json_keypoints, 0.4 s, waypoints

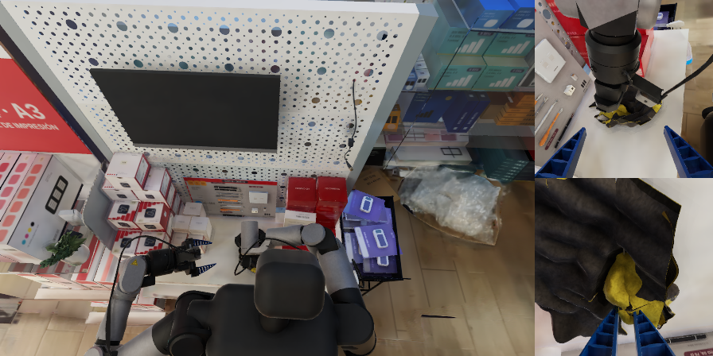R 379 120 48, 28 8 -96, 3 99 10, 14. L 250 244 248, 37 -79 -49, -93 -30 -22, 76. Camera -82 10 1336, 53 3 -85, 6 -100 0
{"right": {"points": [345.1, 109.8, 162.5, 378.4, 103.0, 46.2, 379.5, 136.4, 49.4]}, "left": {"points": [204.8, 337.9, 306.6, 205.1, 228.9, 237.2, 294.2, 258.2, 258.1]}}

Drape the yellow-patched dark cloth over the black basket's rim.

{"right": {"points": [343.7, 110.3, 155.4, 376.5, 110.4, 39.5, 377.1, 130.3, 41.5]}, "left": {"points": [204.8, 337.9, 306.5, 204.7, 228.8, 237.0, 294.5, 258.3, 258.1]}}
